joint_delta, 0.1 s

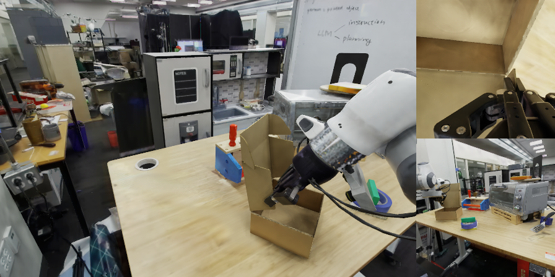R joints 9 11 20 -142 -10 184 3, 512 307 124, 40 29 -87, -55 84 3, 3. Camera 266 634 475, 76 -47 -44, -52 -85 0

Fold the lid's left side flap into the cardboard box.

R661497341443515620496497
